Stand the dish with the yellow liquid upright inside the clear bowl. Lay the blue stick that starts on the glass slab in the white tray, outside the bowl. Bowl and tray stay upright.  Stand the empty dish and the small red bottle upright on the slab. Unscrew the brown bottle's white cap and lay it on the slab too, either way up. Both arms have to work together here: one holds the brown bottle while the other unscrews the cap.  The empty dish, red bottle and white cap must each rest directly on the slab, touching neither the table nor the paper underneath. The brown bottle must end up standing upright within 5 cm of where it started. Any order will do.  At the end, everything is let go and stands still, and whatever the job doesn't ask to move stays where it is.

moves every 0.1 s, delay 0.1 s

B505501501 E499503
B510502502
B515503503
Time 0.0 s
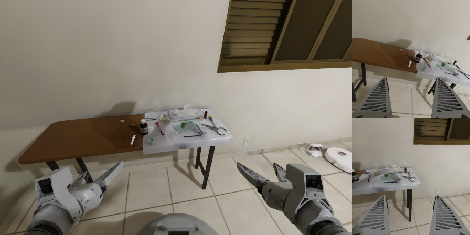C533 R573605335504537593600497497119e549563173 L439610332497541591595473515119e455561172 E500533

B519504503
B521504503
B521505504
B521505504
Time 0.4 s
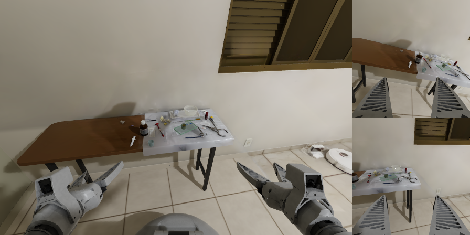C533 R575603332503537593600497498119e551561170 L440608329496541591595473516119e457559168 E500533

B521505504
B522505504
B522505504
B522505504
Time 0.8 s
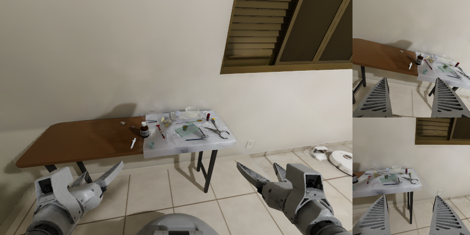C532 R570599339504537593600497497119e545557177 L436604337497541591595473515119e451556176 E500533

B522506504
B522506504
B522506504
B522505504
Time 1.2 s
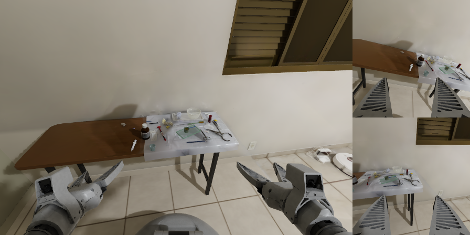C533 R573601337504537593600497497119e549559174 L439606334497541591595473515119e455558173 E500533

B522505504
B521505504
B521505504
B521505504
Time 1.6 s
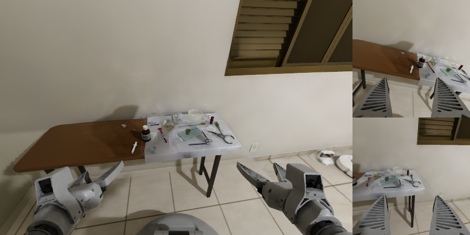C533 R572603338503537593600497498119e550561176 L438608334496541591595473516119e456560173 E500533

B521505504
B522506504
B522506504
B522506504
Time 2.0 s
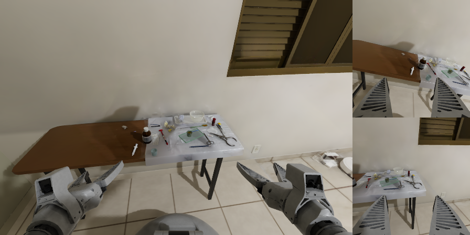C533 R573603336504537593600497497119e549561174 L439608333497541591595473515119e455560172 E500533

B522505504
B522505504
B522505504
B522505504
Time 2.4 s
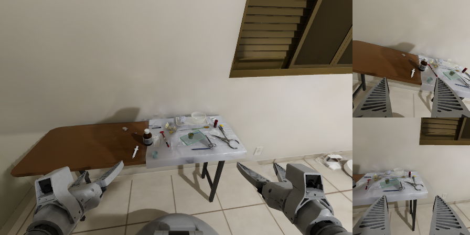C533 R574604338503537593600497498119e550562176 L440609335497541591595473515119e456560174 E500533

B522505504
B522505504
B522506504
B521506504
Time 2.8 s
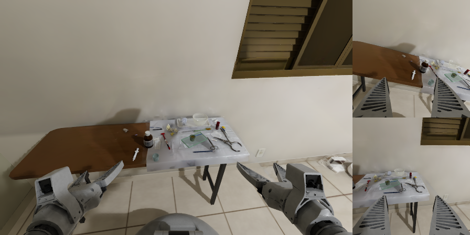C533 R572606338504537593600497497119e547564176 L437611335497541591595473515119e453563174 E500533

B521506504
B521505504
B522505504
B522505504
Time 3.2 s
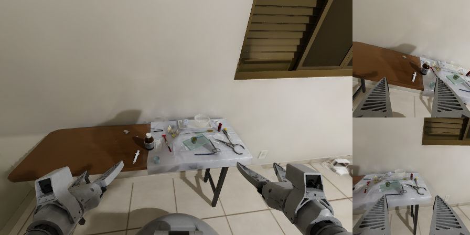C533 R573601340503537593600497498119e550559178 L439606337496541591595473516119e456558176 E500533

B522505504
B522505504
B522505504
B522505504
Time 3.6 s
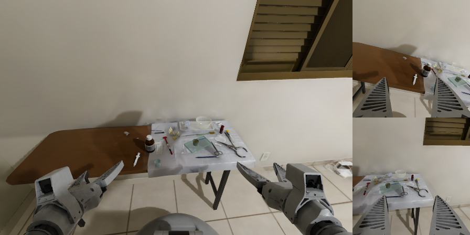C533 R569602333503537593600497498119e546560171 L435607329496541591595473516119e452559169 E500533

B522506504
B522506504
B522506504
B522505504
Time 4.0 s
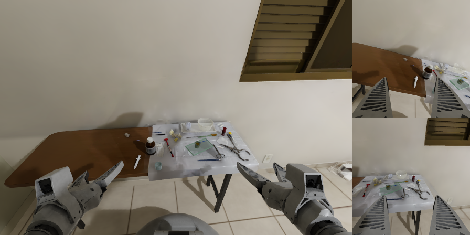C534 R572607338503537593600497498119e549565176 L438612335496541591595473516119e455564174 E500533

B522505504
B522505504
B521505504
B521505504
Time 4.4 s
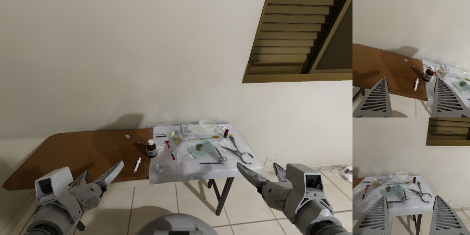C533 R571605338502537593600497499119e549563175 L437610332495541591595473517119e456561172 E500533

B521505504
B522505504
B522505504
B522506504
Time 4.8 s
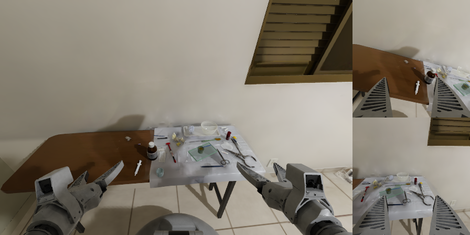C533 R574604335504537593600497497119e549562173 L440609333497541591595473515119e455560172 E500533

B522506504
B522506504
B522505504
B522505504
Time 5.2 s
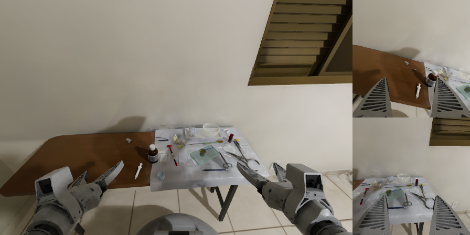C533 R574604337503537593600497498119e551562175 L440609333496541591595473516119e457561172 E500533

B522505504
B522505504
B522505504
B522505504
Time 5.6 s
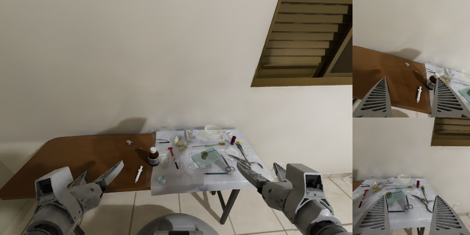C534 R571606336503537593600497498119e547564174 L436611333496541591595473516119e453562172 E500533

B522505504
B522505504
B522505504
B522506504
